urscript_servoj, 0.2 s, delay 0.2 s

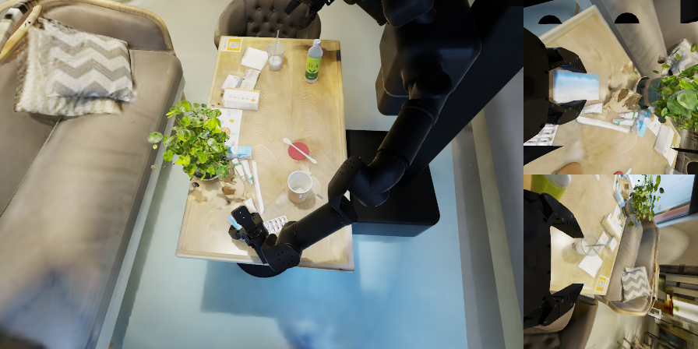R joints 27 -22 -50 -133 -10 51 62, 376 -454 173, 75 30 -59, 38 -92 1, 108. L joints 96 119 44 -48 77 -15 -49, 509 467 23, 38 -46 -80, -77 -64 0, 68. Camera 403 828 1114, 4 -46 -89, -100 -7 -1
servoj([0.4717, -0.3846, -0.8691, -2.3170, -0.1659, 0.8960, 1.0752]) # right
rq_move(0) # right
servoj([1.6737, 2.0853, 0.7640, -0.8345, 1.3479, -0.2601, -0.8571]) # left
rq_move(94) # left

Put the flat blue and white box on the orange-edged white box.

servoj([1.4774, 1.9879, 0.7305, -1.0067, 1.2508, -0.1474, -0.8462]) # left
rq_move(105) # left
